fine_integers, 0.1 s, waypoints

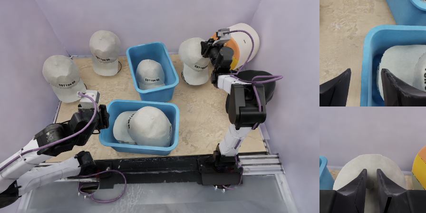R 547 -271 275, 97 19 13, 21 -97 -14, 16. L 181 209 237, 88 -12 -47, -12 -99 2, 46. Camera -171 -28 893, 50 -1 -87, -4 -100 -1
54677,-27123,27488,-19231,-513,-21506,1588,18077,20854,23684,26208,-1377,15738,4570

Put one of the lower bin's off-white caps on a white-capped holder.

54753,-27085,27461,-19316,-539,-21527,4570,18088,20864,23695,26171,-1450,15711,4608
